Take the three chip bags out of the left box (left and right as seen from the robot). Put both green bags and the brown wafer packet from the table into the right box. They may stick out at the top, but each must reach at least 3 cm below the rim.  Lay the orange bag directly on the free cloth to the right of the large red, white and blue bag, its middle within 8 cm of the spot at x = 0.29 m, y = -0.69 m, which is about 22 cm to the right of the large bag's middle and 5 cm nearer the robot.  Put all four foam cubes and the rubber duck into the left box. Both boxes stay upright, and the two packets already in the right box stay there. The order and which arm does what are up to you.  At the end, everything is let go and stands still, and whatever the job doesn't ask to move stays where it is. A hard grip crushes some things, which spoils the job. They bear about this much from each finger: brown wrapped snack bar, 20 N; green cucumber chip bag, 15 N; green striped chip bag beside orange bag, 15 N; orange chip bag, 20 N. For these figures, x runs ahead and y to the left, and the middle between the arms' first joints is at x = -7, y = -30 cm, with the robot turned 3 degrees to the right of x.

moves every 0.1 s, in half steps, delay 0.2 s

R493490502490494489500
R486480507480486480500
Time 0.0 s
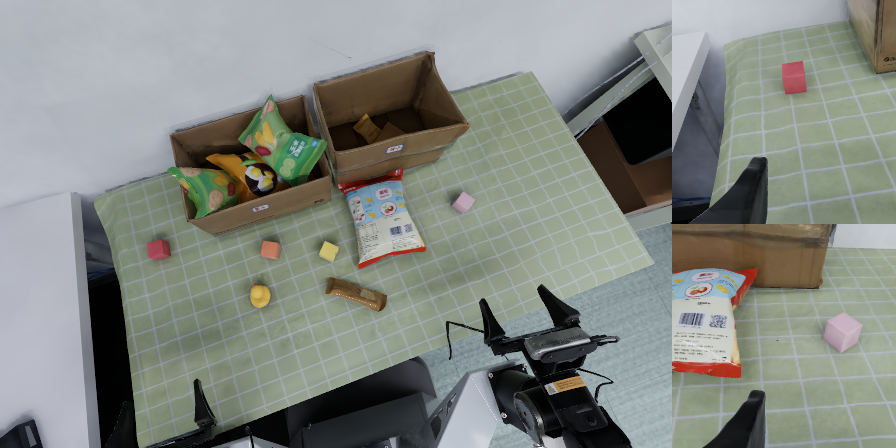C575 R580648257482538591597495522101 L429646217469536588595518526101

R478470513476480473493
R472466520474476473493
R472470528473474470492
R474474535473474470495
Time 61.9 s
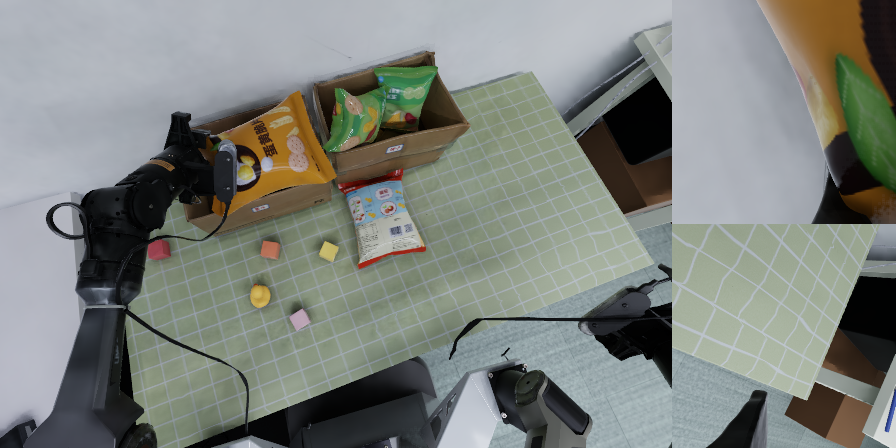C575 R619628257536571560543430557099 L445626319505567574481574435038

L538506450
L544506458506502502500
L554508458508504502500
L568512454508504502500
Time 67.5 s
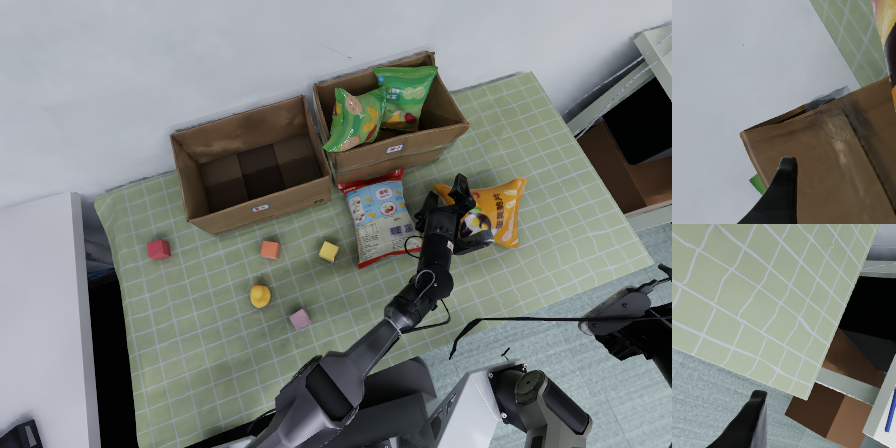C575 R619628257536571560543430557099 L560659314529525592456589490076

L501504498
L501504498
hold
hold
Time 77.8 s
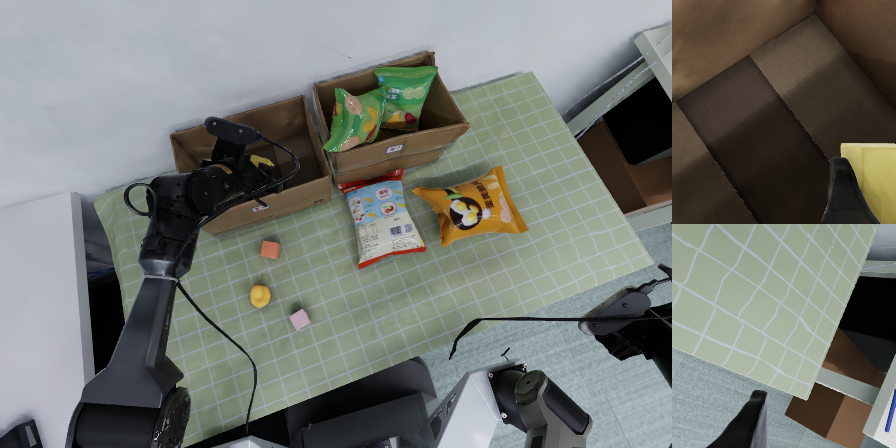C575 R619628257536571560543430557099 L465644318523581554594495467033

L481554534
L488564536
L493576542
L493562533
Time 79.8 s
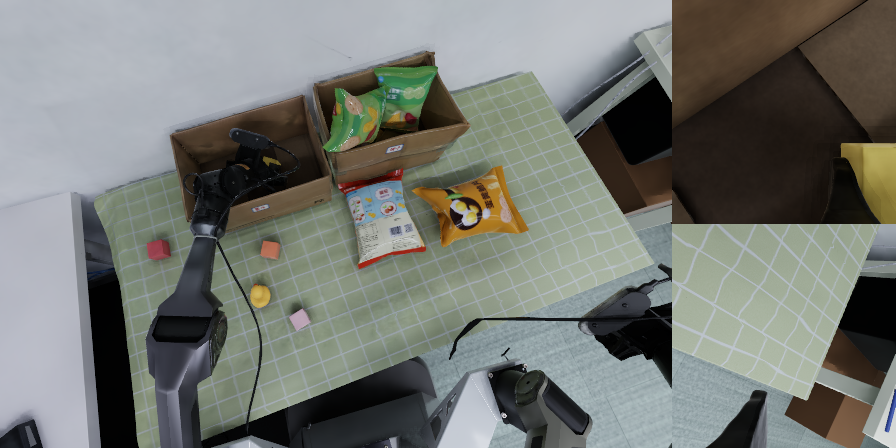C575 R619628257536571560543430557099 L461682336524581554594494467033

L495508503501498498516
L495506503501498498510
L496508501
L496508501
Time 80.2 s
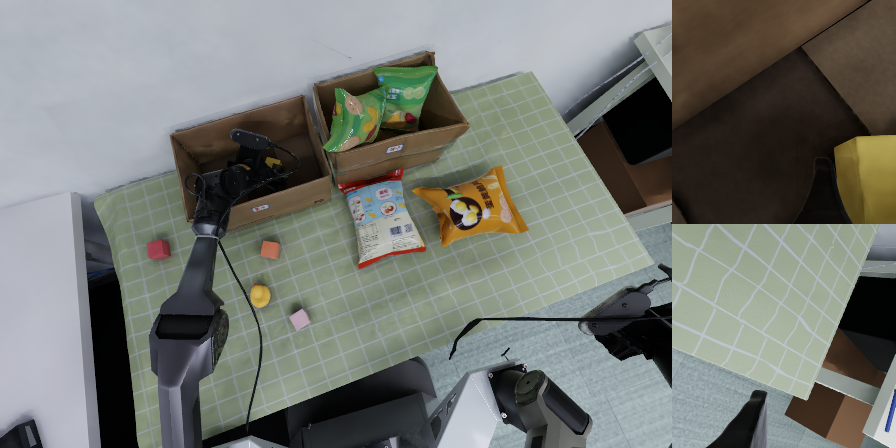C575 R619628257536571560543430557099 L461684337524580554594494467048

L496506501
L498506501
L498504501
L498504499
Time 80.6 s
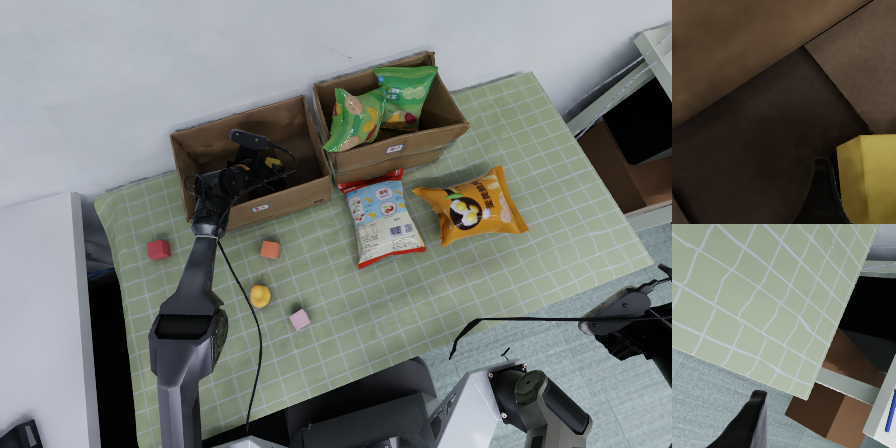C575 R619628257536571560543430557099 L461684337524580555594493467049

L500504500
hold
hold
hold
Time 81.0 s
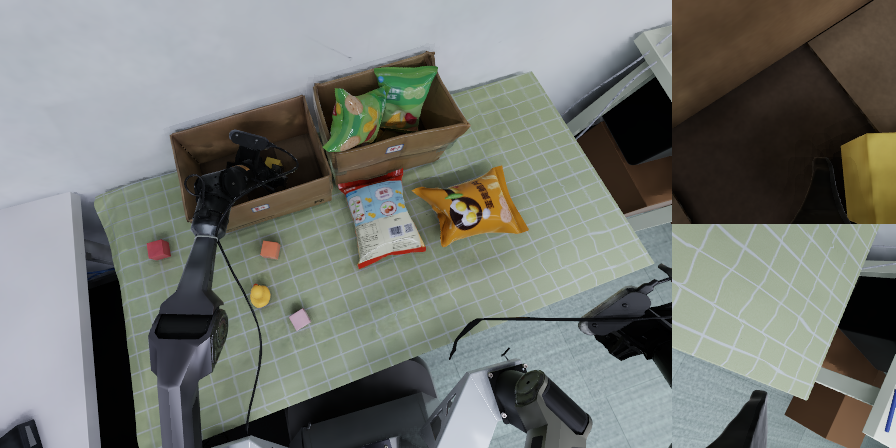C575 R619628257536571560543430557099 L461685337524580555594493468049

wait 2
L500454484
L500410467
L499374456
L499354458
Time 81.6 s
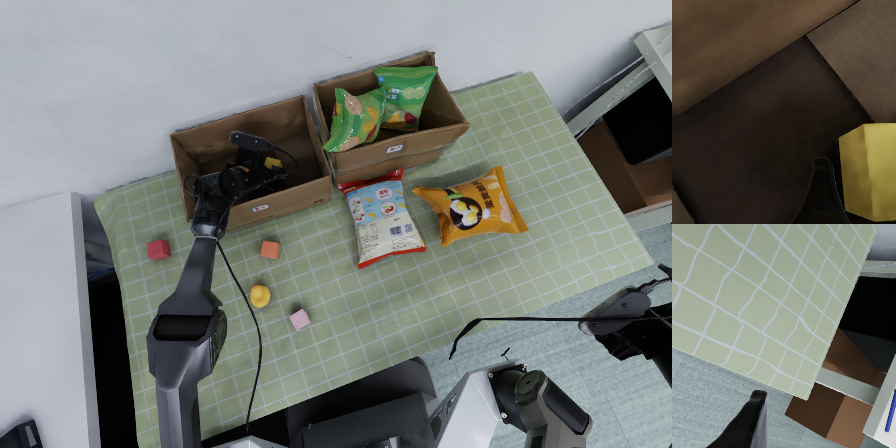C575 R619628257536571560543430557099 L461683335524581553594493468049

L499358448
L500370436498498501500
L501398411493496504505
L504418391490492506505
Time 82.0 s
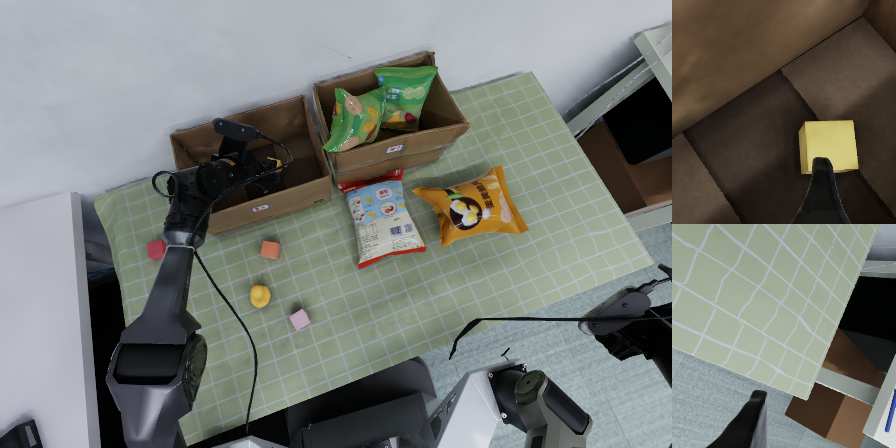C575 R619628257536571560543430557099 L461660329525579556594494468049

L506454390488492505509
L514478398490492506507
L516492407492492506500
L510498437495494505500
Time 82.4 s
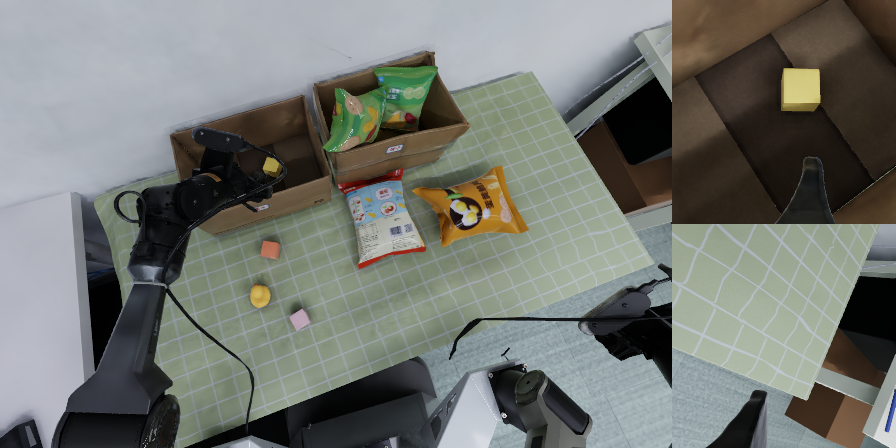C575 R619628257536571560543430557099 L460646313520582553596494472058

L509508440495492505506
L509520434495490505506
L512528423494490507500
L508520444497494505500
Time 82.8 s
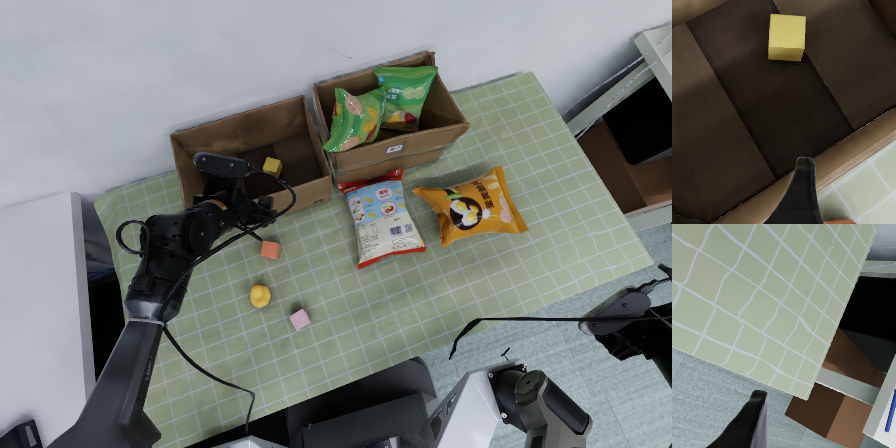C575 R619628257536571560543430557099 L462647301516585551597495477064

L508532454497494505500
L505546458497492505500
L508558453495492505500
L506544462497494505500
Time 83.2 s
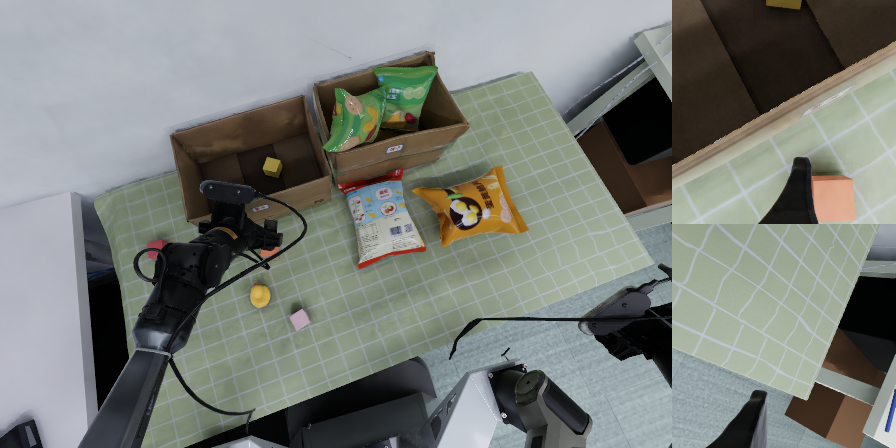C575 R619628257536571560543430557099 L463652291512587548598497482065

L506536470499496504500
L506530479499496504500
L505530481
L505528481499498504500
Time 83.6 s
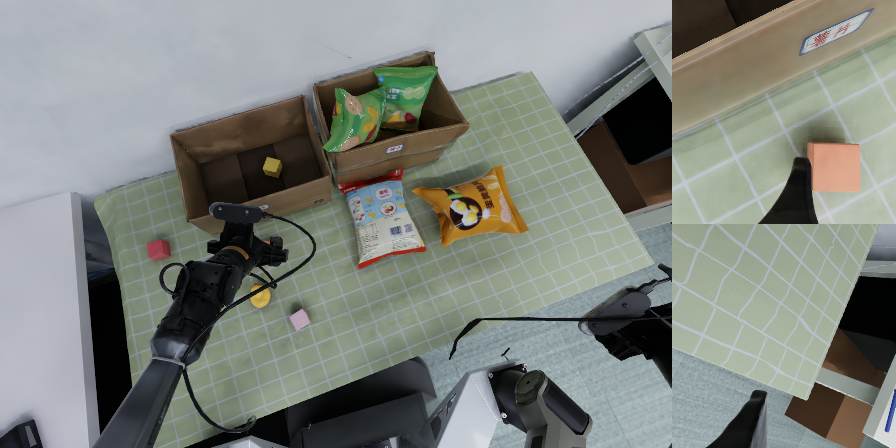C575 R619628257536571560543430557099 L463660285508588546599498487065

L505526483
L506522485499498504500
L505520489
L505520489
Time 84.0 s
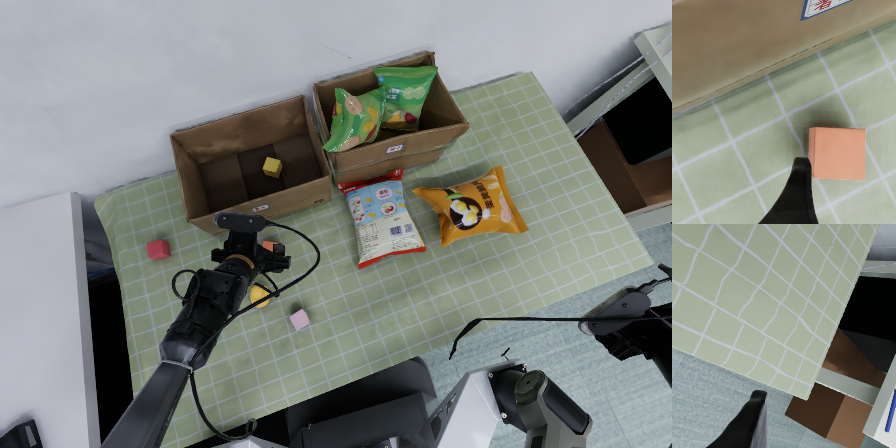C575 R619628257536571560543430557099 L463665282506589546599499489065

L504522486497500503500
L504524486
L503518488
L504512493
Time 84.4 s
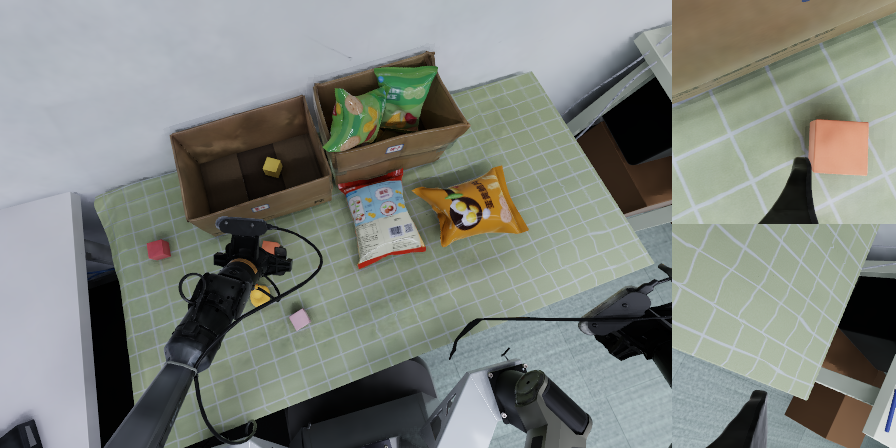C575 R619628257536571560543430557099 L463667281504589546600500491065

L504508493
L503508495
L503508495
L503508495
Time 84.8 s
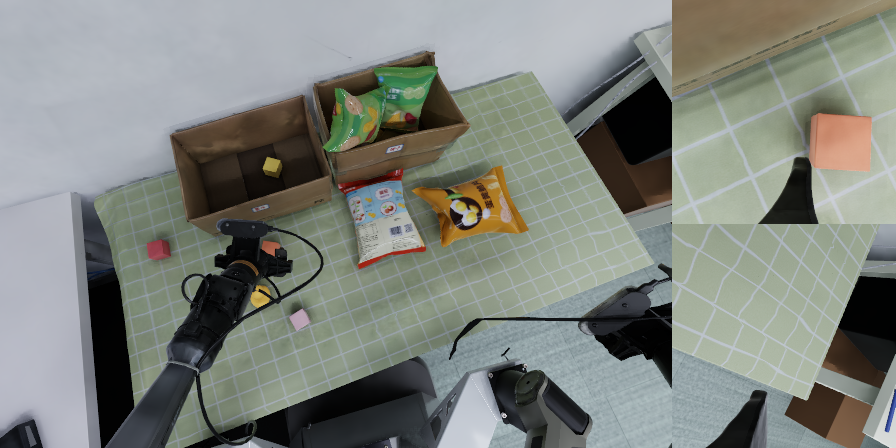C575 R619628257536571560543430557099 L463668280504589546600500491065

L503506495
L503504497
hold
hold
hold
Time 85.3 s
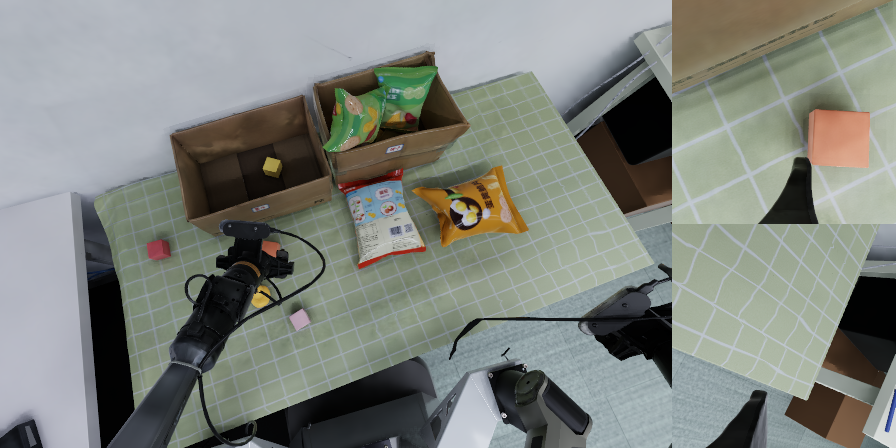C575 R619628257536571560543430557099 L464668280504589545600501490065

hold
L496530509498504499500
L492558516498506499500
L488570522500510500500
L490572524502504499495
L493574527502502499495
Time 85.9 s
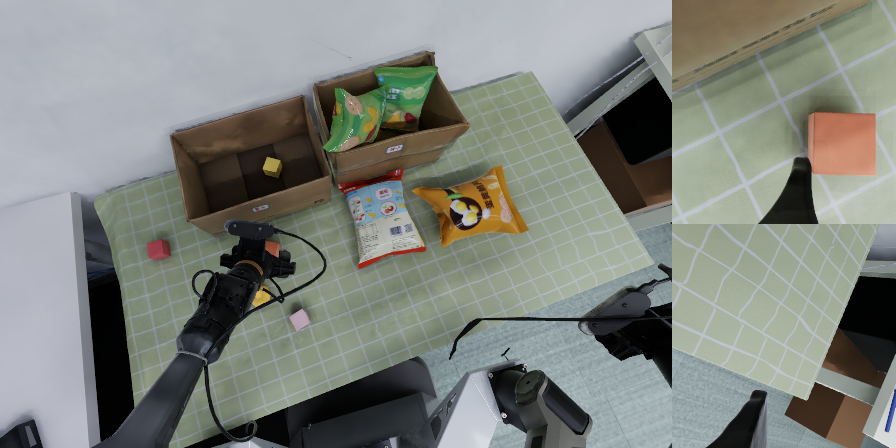C575 R619628257536571560543430557099 L464674281505590544599501487065

L495570528502500499493
L494544521502498499491
L495514519502498499493
L493496517504498499490
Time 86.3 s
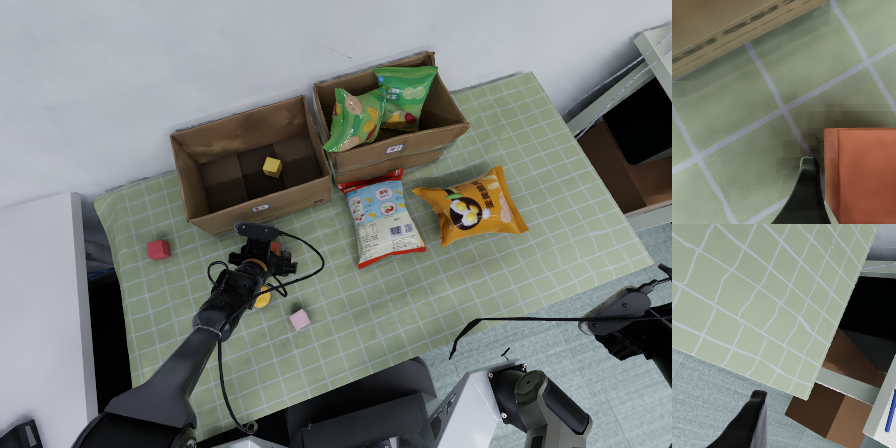C575 R619628257536571560543430557099 L464688283506590543599501484057

L495494513502498499490
L494496509502498499490
L494496509502498499490
L494496509502498499490
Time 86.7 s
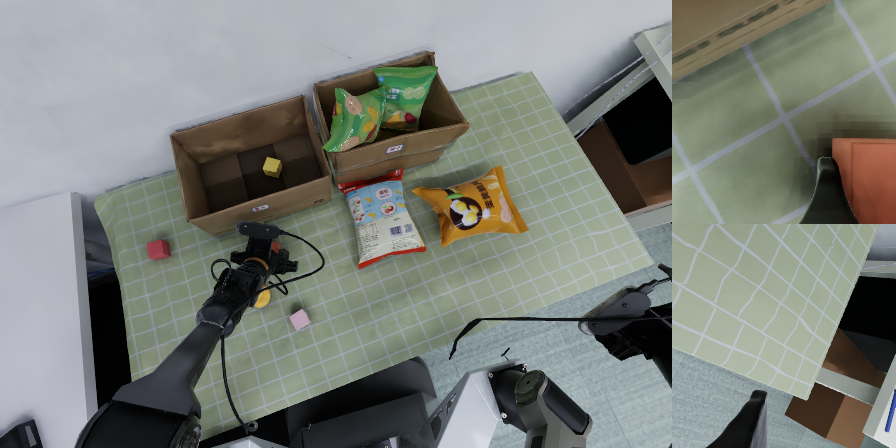C575 R619628257536571560543430557099 L464689284506590543599501484043

L494496509502496499490
L494464509502496499490
L494432509502498501495
L494408507500498500495
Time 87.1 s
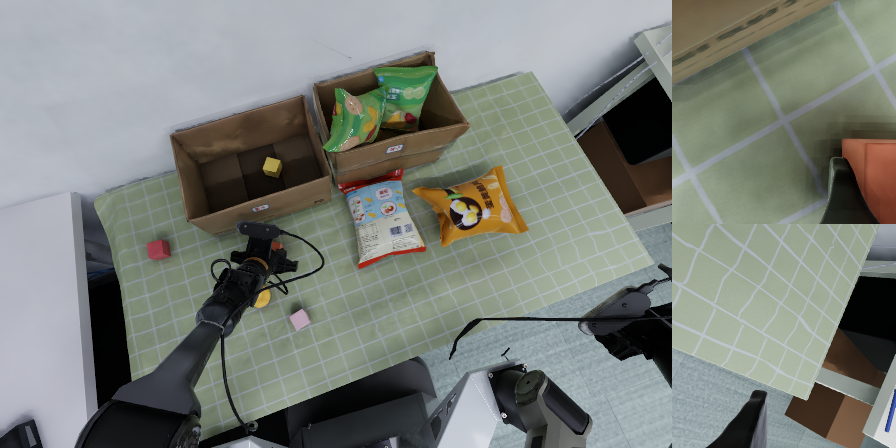C575 R619628257536571560543430557099 L464689284507590543599501484034

L494392509502498499495
L495424505501498498505
L495458503
L494482500
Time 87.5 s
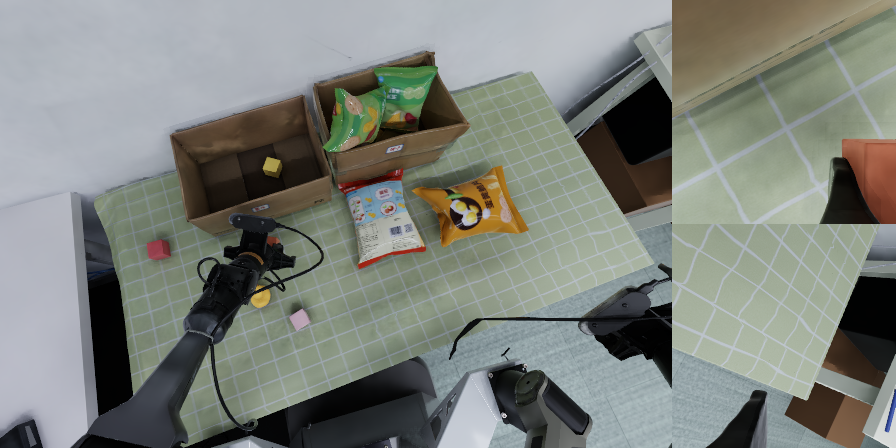C575 R619628257536571560543430557099 L464677285506589544599501484034

L494488500
L493488502
L493486502
L495488503
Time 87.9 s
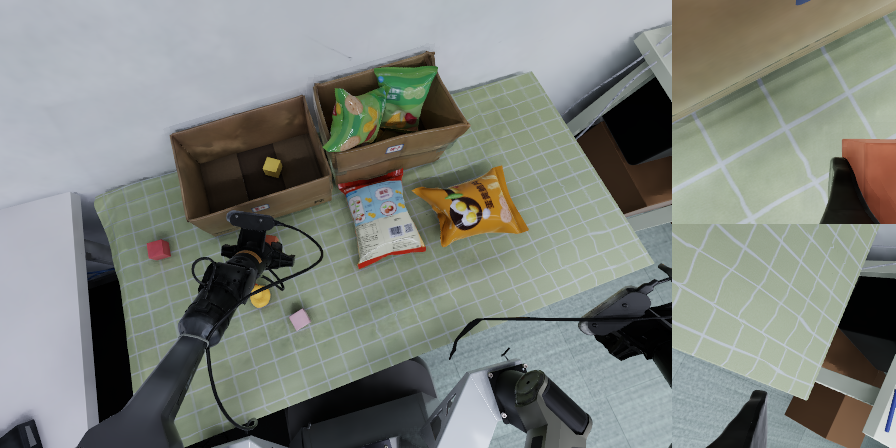C575 R619628257536571560543430557099 L464675285506590544599501484034

L497492503
L499496504
hold
hold
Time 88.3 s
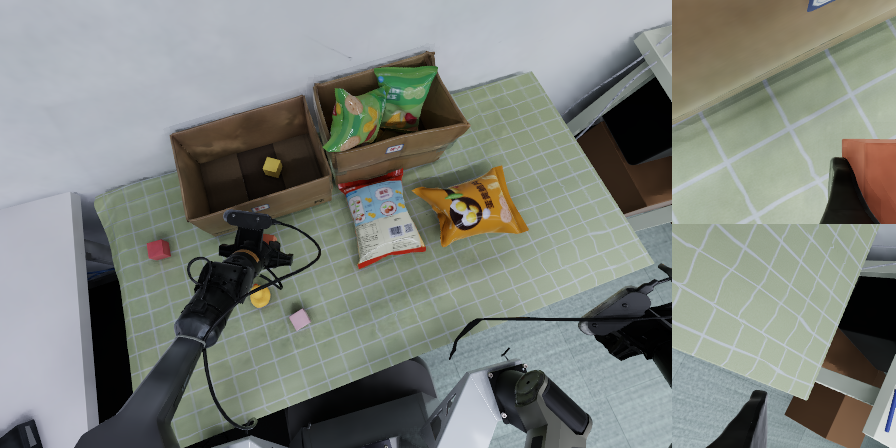C575 R619628257536571560543430557100 L463674285506590544599500485034

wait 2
L498454508506502500500
L494410515513502499500
L491378527517504498500
L489368532519504497500
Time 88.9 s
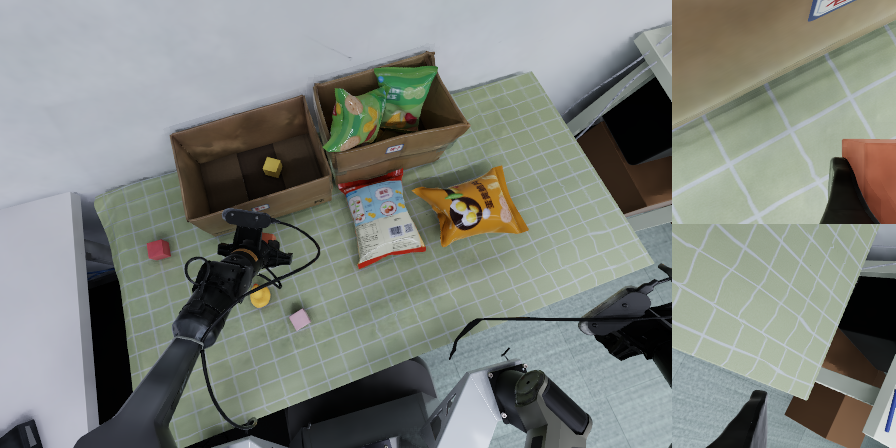C575 R619628257536571560543430557100 L463670286507589545599500485034

L480384551518504496500
L472400569518504496500
L467436578515504498500
L467472580513504499500
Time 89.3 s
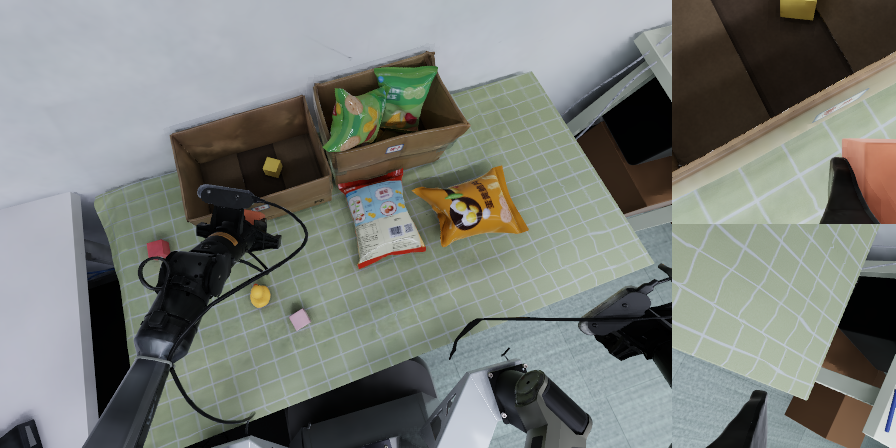C575 R619628257536571560543430557100 L460649294509583555599500483034

L467498578509504498500
L480510551
L480516553504502499500
L480520561504502499500
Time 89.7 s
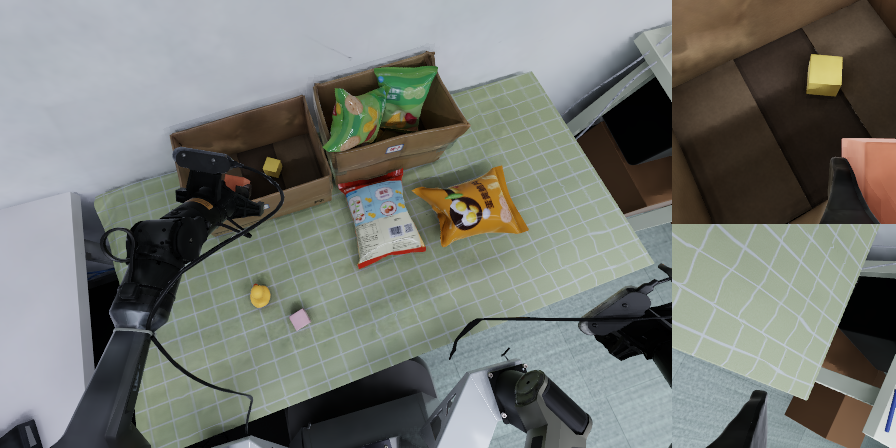C575 R619628257536571560543430557100 L455641307511578562598501481034

L474526576507502498500
L480522553
L485538548502502499500
L489550551502502499500
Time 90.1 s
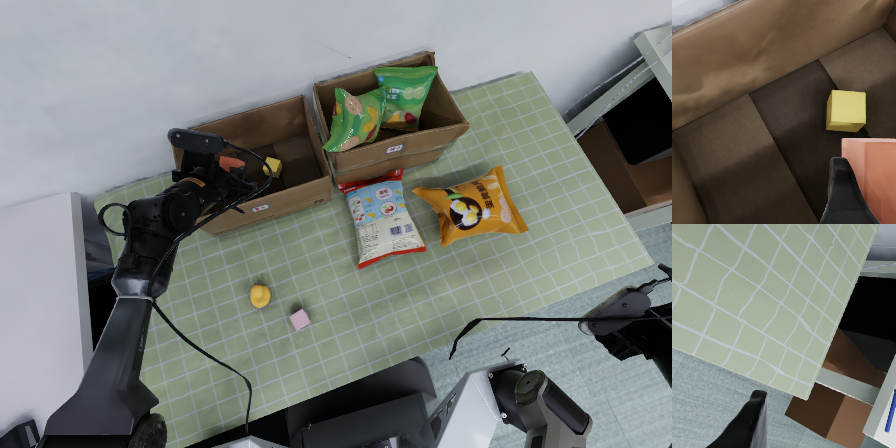C575 R619628257536571560543430557100 L451643317513575565598500480034

L486562560504502499500
L487574557
L491578551
L494580548
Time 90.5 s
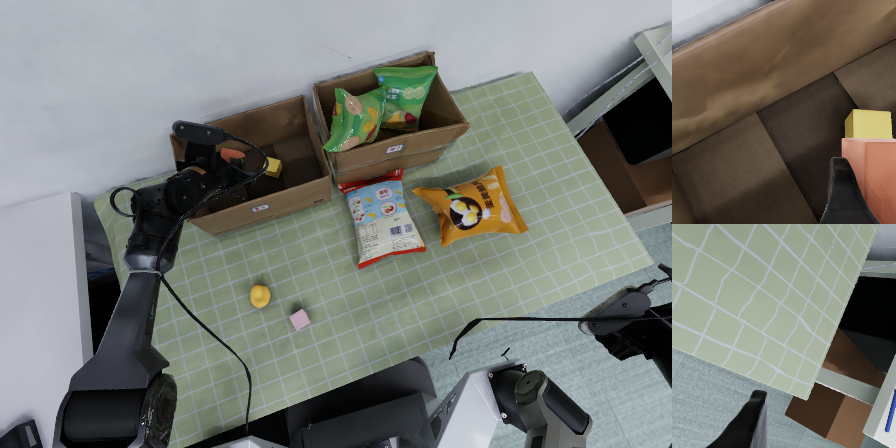C575 R619628257536571560543430557100 L449651325514575565598500479034

L495554534
L496556532
L495562536
L495568542
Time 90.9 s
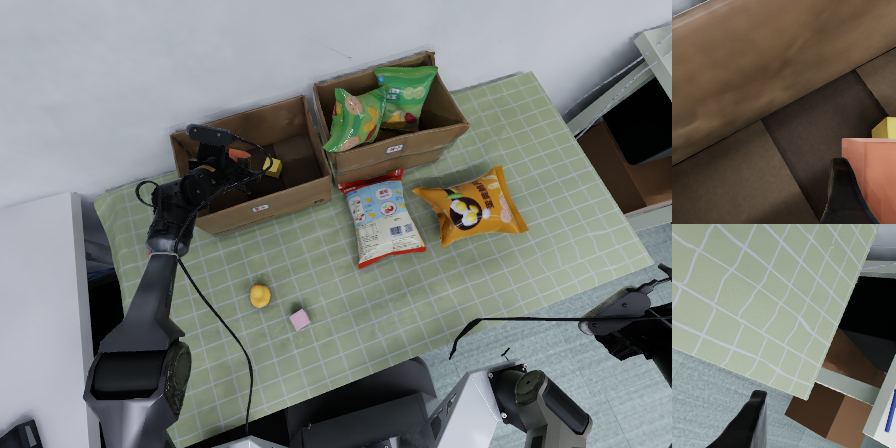C575 R619628257536571560543430557100 L448664331515575565598499478034

L496558532
L495550526
L496540524
L496534524
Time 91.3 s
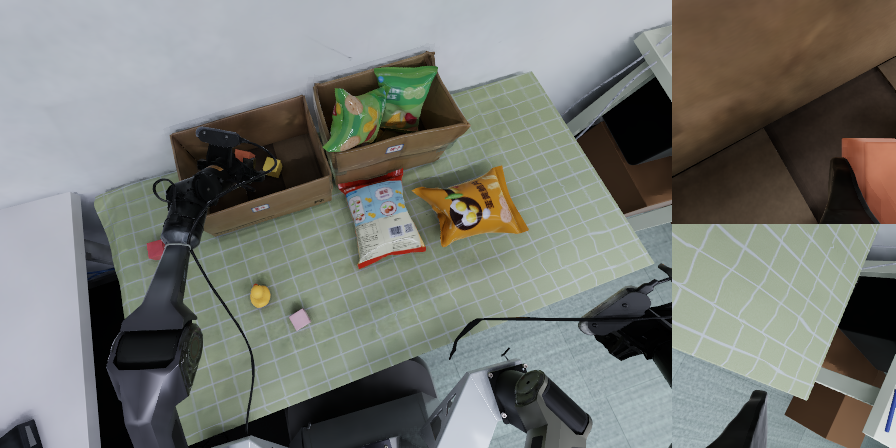C575 R619628257536571560543430557100 L448674336515575565598499478034

L495534519
L495530517
L496526515
L496522514
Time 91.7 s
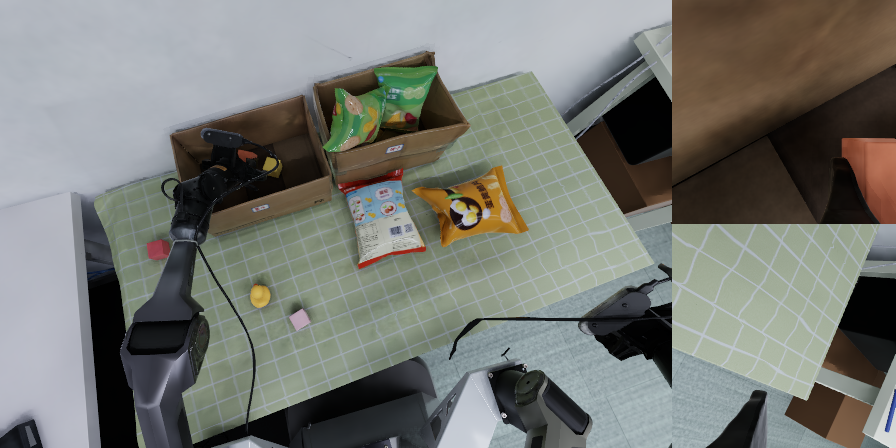C575 R619628257536571560543430557100 L448679339515574565598499478034

L497520510
L497522510
L497522510
L498518506500500500516
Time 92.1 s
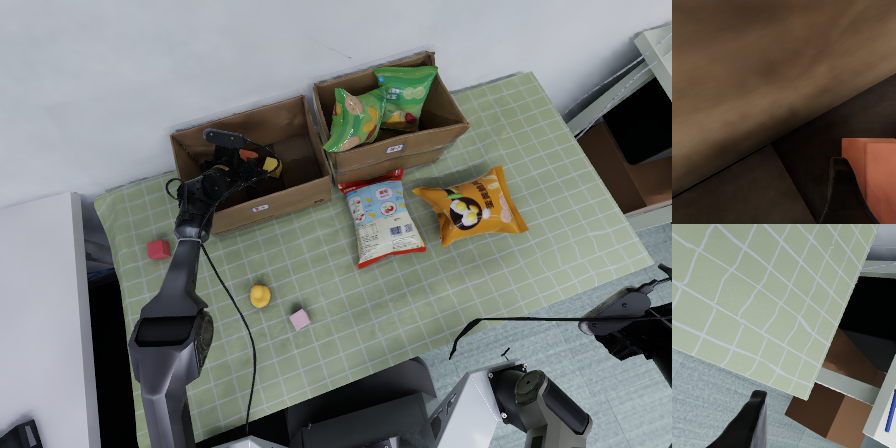C575 R619628257536571560543430557100 L447682341515574566598500478034

L498514499498498499516
L498512499498498501510
L498510499
L499510498
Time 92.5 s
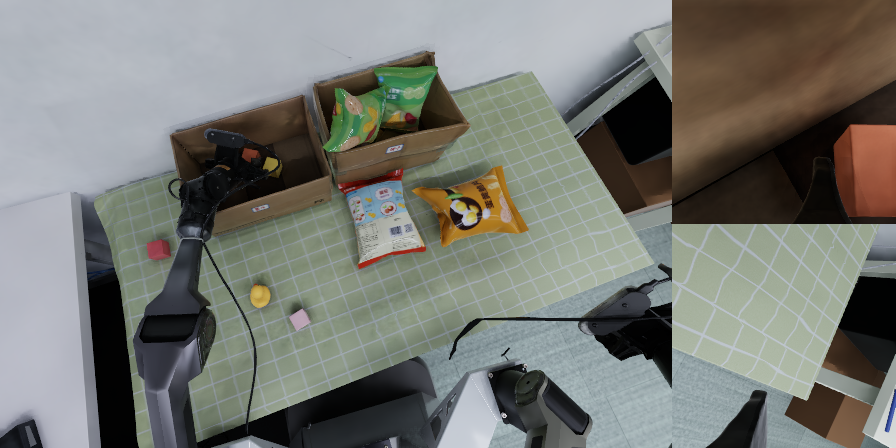C575 R619628257536571560543430557100 L447683342515573567598500479048

L499510498
L501510498
L501510498
L501506498
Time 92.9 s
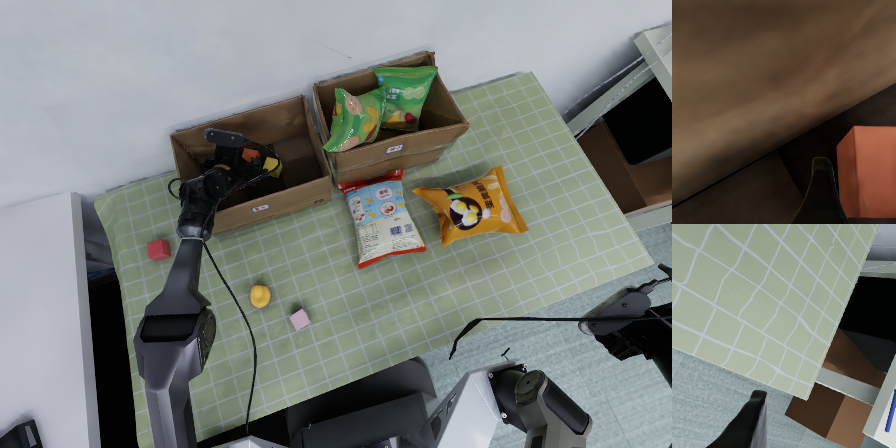C575 R619628257536571560543430557100 L447683342514573566598500479049

hold
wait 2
L503458480
L504416460
L505380450
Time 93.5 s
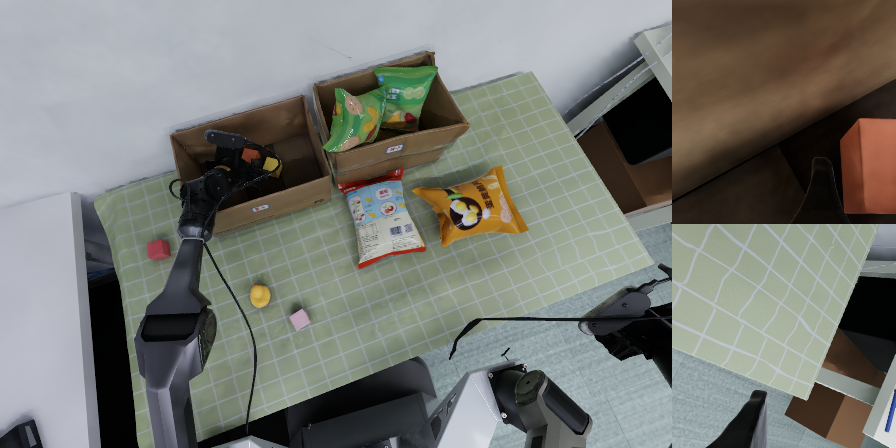C575 R619628257536571560543430557100 L447684341514574565598500479049

L504354452508500500500
L501354449508500500500
L499364442
L479388428498494499500
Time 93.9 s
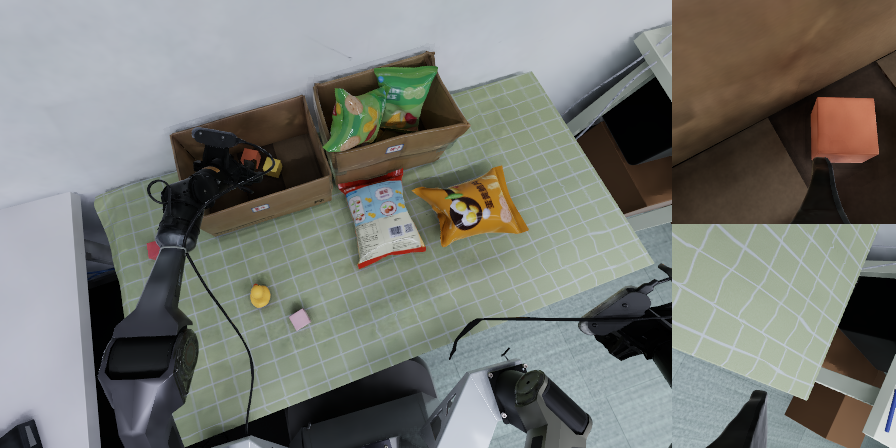C575 R619628257536571560543430557100 L447667333514575565598500480049

L460406415494490498500
L441442416492486500506
L431470426492484500506
L431486432490482499500
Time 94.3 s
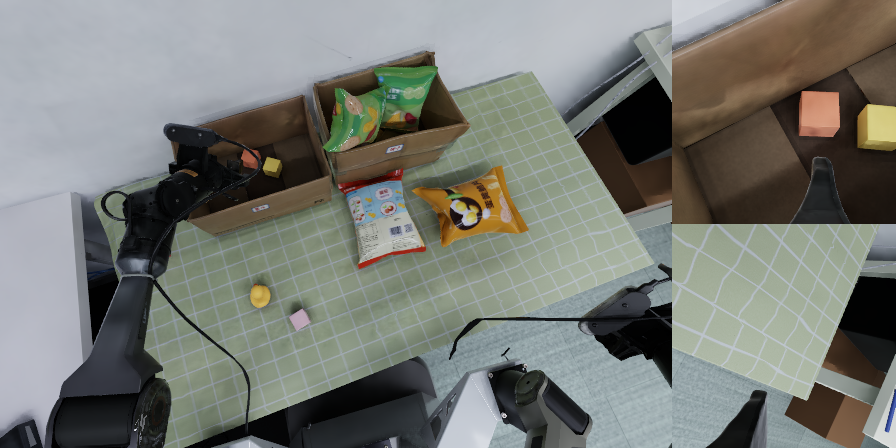C575 R619628257536571560543430557100 L445648322512575565598500482050

L452494454492488500500
L452494454494488498500
L447496451494488498500
L437496442492486500500
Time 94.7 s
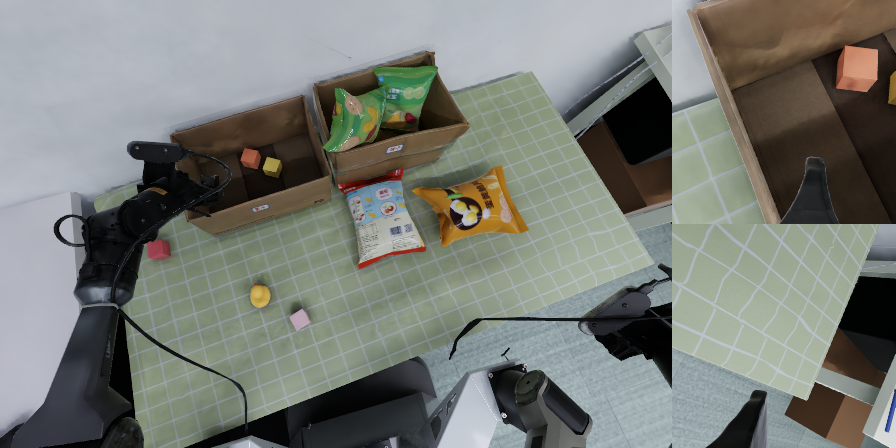C575 R619628257536571560543430557100 L434645312506578562600499491055

L453494459494490498500
L452496456494488498508
L447500449492486500508
L437502440490484499500
